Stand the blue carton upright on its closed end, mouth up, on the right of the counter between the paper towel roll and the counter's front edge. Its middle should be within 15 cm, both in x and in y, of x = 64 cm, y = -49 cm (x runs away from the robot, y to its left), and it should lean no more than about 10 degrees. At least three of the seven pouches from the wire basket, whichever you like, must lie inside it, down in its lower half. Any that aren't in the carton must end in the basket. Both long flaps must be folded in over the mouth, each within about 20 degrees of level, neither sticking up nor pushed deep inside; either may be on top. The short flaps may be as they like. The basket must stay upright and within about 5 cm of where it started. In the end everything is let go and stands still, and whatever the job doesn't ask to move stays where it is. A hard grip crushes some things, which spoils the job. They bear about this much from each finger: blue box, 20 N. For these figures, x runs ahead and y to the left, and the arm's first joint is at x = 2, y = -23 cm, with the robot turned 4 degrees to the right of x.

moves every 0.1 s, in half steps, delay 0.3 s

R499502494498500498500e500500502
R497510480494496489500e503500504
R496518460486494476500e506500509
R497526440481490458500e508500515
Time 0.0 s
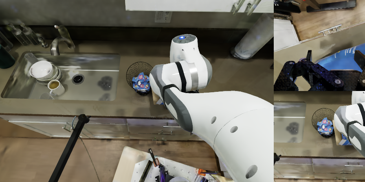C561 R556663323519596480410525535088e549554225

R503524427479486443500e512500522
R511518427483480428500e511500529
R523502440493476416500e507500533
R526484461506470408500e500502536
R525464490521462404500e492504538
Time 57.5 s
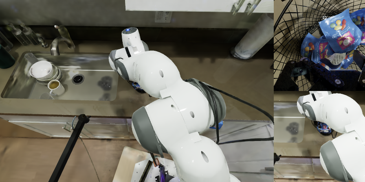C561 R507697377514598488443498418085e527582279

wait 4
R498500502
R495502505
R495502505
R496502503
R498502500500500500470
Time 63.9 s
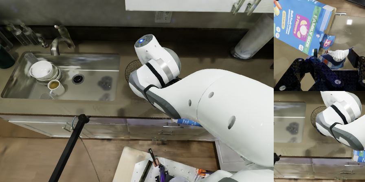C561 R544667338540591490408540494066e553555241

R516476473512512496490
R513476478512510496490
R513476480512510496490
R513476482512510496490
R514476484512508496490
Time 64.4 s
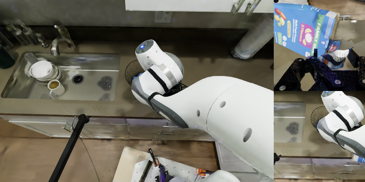C561 R548667333543590491410544503066e556554237

R510478488528542496490
R507478493543574493490
R505478495557600491490
R506478497563612490490
R506478499566618492490
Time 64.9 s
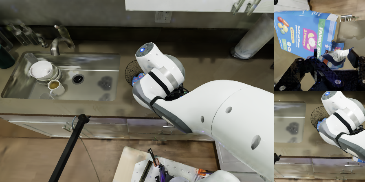C561 R549666330545589491414546524066e557554235

R506480499567620491490
R506480499567620491490
R504480499567622491490
R502480500566622492490
R502482500566622492490
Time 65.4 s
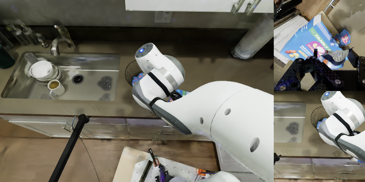C561 R550666330546589491454532583066e557554235

R502482498548586496490
R500482498530552499490
R498484498516524501490
R498484498509512503490
R498484498507508503490
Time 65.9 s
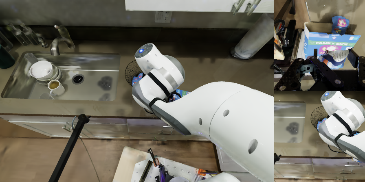C561 R550666330546588492522497597066e556554234

R500484498505506503490
R498484498505504503490
R497486496
R497490496
R497498496
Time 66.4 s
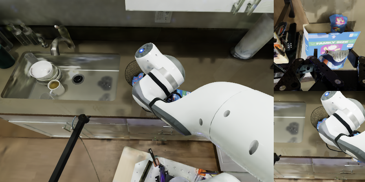C561 R550665331546588493527494596066e556554234

R499502496
R500506498
R500504500
hold
hold
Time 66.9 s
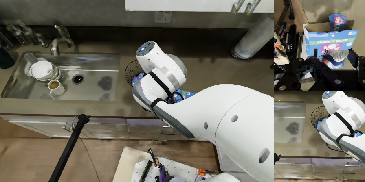C561 R550663330545589494528493596066e557554232

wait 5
R488528498
R475552494500498500490
R464578490
R456592489502496502490
R458596488
R458592490
R466586491
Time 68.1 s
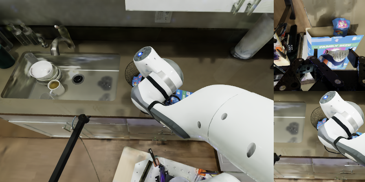C561 R547669328545589493527494596066e556554234

R473582494
R481580497
R489578498
R507568503
R522560509
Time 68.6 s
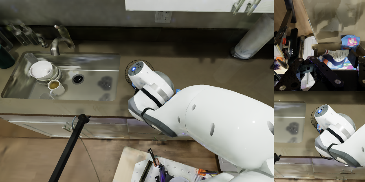C561 R542686326545589493527494596066e550555242

R524540512
R537526514
R541518514504496499490
R538512512504496499490
R536510509504494499490
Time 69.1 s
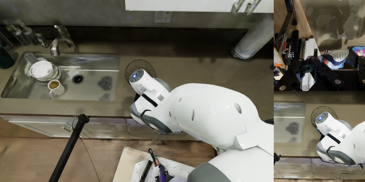C561 R543696325544589492527495596066e547557247

R532508507504494499490
R529508506504492499490
R527506504504494499490
R526506500504494501490
R524506498504494501490
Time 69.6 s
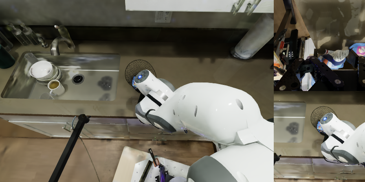C561 R548697325545589492528494596066e548557248

R522504497504494501490
R518502499504492501490
R512498500504492501490
R509496503504494501490
R509496503504494501490
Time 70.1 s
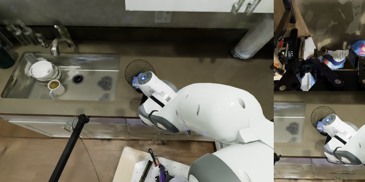C561 R551699324545589492528494596066e549557248

R507496505504494501514
R507496505504494501514
R507496503502494502514
R504496499502496502506
hold
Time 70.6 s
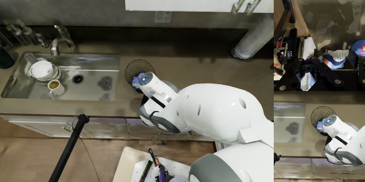C561 R552699325545589493527494596074e549557248

hold
hold
hold
hold
hold
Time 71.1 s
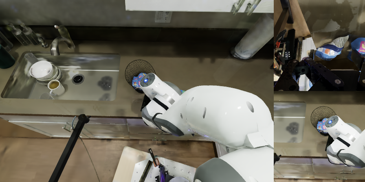C561 R553698324544590495526492596080e550556247

hold
hold
hold
hold
hold
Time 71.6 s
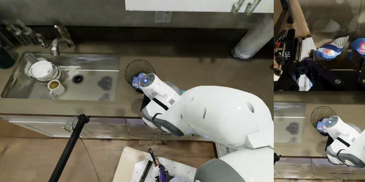C561 R553698324544590495525493596080e550556246

R483486505
R465472508
R453446509501500504494
R448424504501502508494
R455398497500488514495
R462380490497474519500
R467378495493462521500
R468384501494456523500
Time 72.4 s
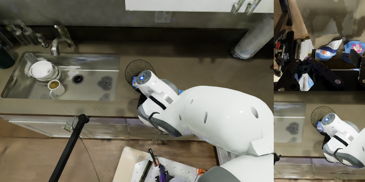C561 R546692327541591499523491597074e552556242

R465408520493456521500
R464430538491456518500
R469456537492466511500
R466470556491468509500
R462478569491468507500
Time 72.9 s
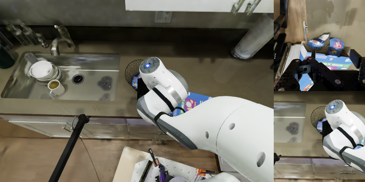C561 R540674331529595507499493600074e559554230

R461484573493470507500
R457488586493466507500
R454492592493464507500
R457496584495468505500
R453498586494466503500
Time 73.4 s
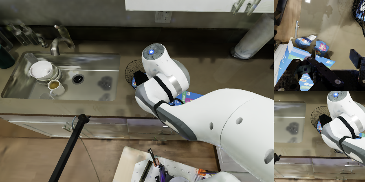C561 R535667342521597510474495597074e558554233

R449502589494462503500
R454504578494468503500
R450510583494466501500
R447514587494464499500
R451514577494468499500
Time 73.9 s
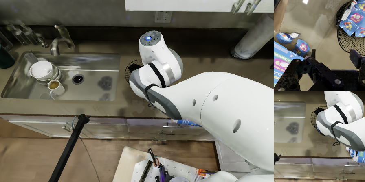C561 R528665354516598513454496589074e553555241

R447520577493468497500
R447524573491468497500
R446524569491468497500
R456520552494478499500
R461520545494482499500
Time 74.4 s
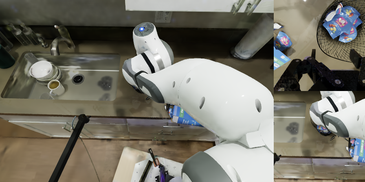C561 R521667368515598514434499575074e545559251

R463518536494484499500
R467516534492486501500
R468514529492488501500
R473514524492490501500
R477514522492492501500
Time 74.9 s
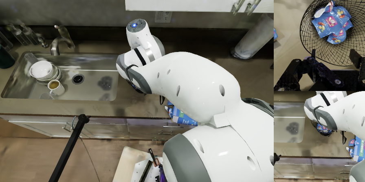C561 R515669376515598515424502565074e540562258

R478514518492492501500
R478514518492492501500
R480514515492494501500
R483512511492496501500
R487510506492500501500
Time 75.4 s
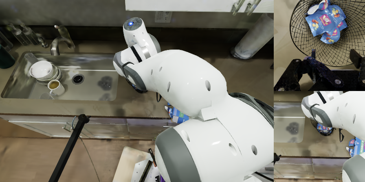C561 R512670380515598516419503559074e537565262

R490510502492502503500
R492508499490502504500
R491508497490502504500
R491508497490502504500
R492506499494502501500
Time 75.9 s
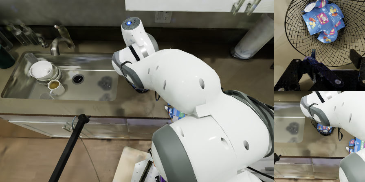C561 R511671381515598516418503557074e536566263

R494506501
R498504500
hold
hold
hold
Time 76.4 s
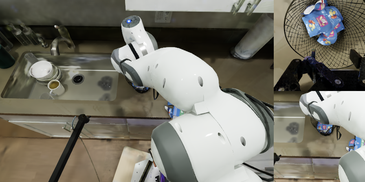C561 R510672381514598513418504558074e536567265

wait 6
R502518500
R505540503
R507560505504500499500
R509576509
R508582513508500501500
R508582515509500503500
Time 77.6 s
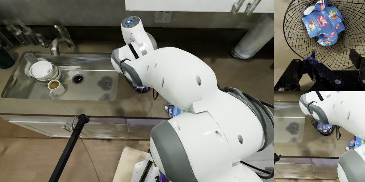C561 R511674381515598512418505558074e536568266

R508578515509502503500
R508570513508502501500
R504552512508502501500
R502544512506500501500
R502538512506500501500
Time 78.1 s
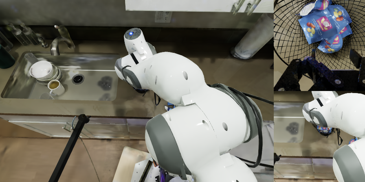C561 R513687382515598513418505558074e534571270

R502534512507500503500
R502526510507500503500
R499526508507500503500
R499524506
R499524506
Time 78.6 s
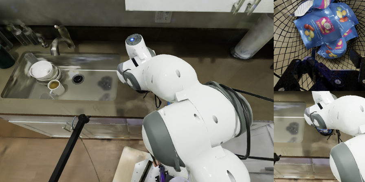C561 R514694383515598514419504558074e533573273

R499524506
R499526506
R499524506
R499520506
R497516507
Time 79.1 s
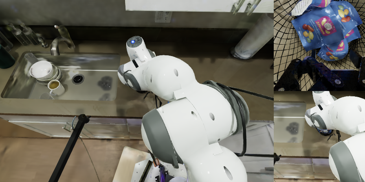C561 R514697384515598514418504558074e532574274

R497512505
R497508505
R497508505504500501471
R497508505504500501471
R498508502504500501473
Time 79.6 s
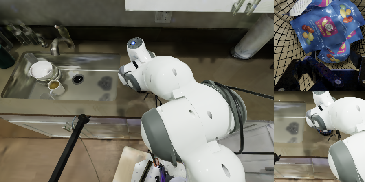C561 R514698384515598514418504558074e532575275

R498506502502500502484
R500506500500500500486
R502506498500500500487
R501506496500500500487
R501506496
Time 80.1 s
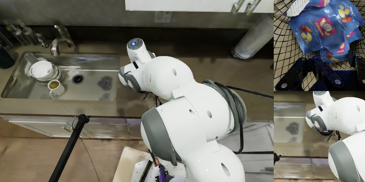C561 R514698385514598516418502558058e532575275

R501506496
R501506496
R501506496
R501506496
R501506496
R501506496
R501506496
R501506496
R501506496
R501506496
R501506496
R501506496
R501504496
R501504496
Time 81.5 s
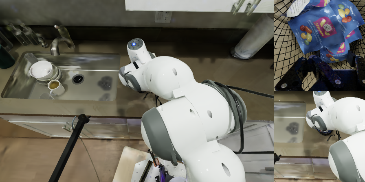C561 R514699385513598517418501558058e532575275

R501504496
R501504496
R493494491
R484486486
R477464483
R474442478
R480412477494500501490
R491386479492500503490
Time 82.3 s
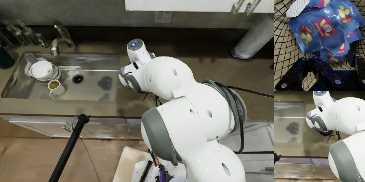C561 R513699385513598517418501558058e533575274

R501362484491502506490
R508350489489500510490
R516356485485482510490
R521366480483466509490
R531388467483452507490
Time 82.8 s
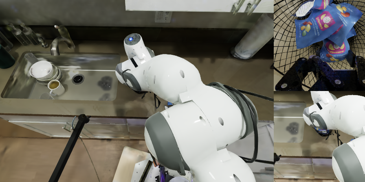C561 R511687381513598513419503559058e535570270

R538406456483446505490
R545428440484444502490
R551444427484444501490
R538456435488456502490
R544460430490458502490
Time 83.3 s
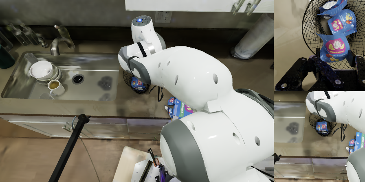C561 R518671376510599506407507537058e542564263

R549462425490456500490
R544464434492460499490
R552462429491458497490
R555460424491454497490
R549460436494460499490
